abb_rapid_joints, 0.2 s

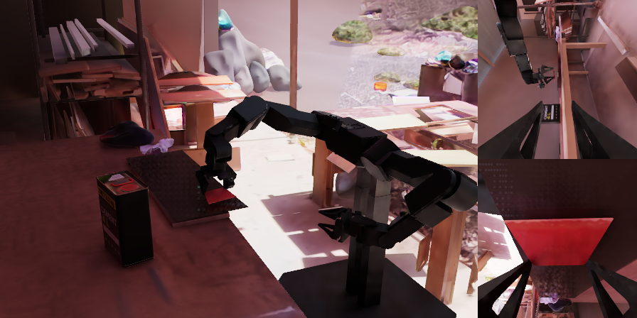R joints -106 -2 124 -42 -110 64 87, 667 -30 62, 5 -28 -96, 98 18 -1, 87. L joints -34 -96 -23 122 -34 50 7, 378 247 19, 56 -83 1, 0 -1 -100, 45. Torso joints 180. Base. Camera 1205 1618 808, -34 -88 -34, -93 36 0
T_ROB_R: MoveAbsJ [-106.3,-2.2,124.3,-41.6,-109.5,63.5,86.7], vmax, fine, tool0;
T_ROB_R: g_MoveTo 86.9;
T_ROB_L: MoveAbsJ [-34.1,-95.8,-23.1,122.1,-34.5,49.5,7.3], vmax, fine, tool0;
T_ROB_L: g_MoveTo 45.5;
Set_torso [180.0];
Set_base [0.0,0.0,0.0];

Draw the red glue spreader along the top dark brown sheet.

T_ROB_R: g_MoveTo 83.1;
T_ROB_L: g_MoveTo 46.2;
Set_base [9.6,1.2,-0.1];
